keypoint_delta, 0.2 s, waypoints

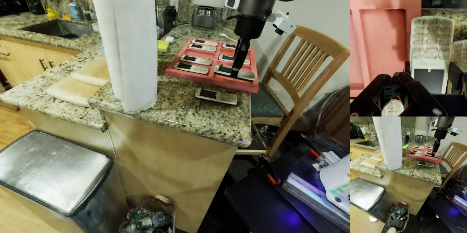R 215 261 536, -2 100 1, -32 0 -95, 55. Camera 335, 4 66 75, 100 -6 0

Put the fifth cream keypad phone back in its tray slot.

R520524565494500460522500536
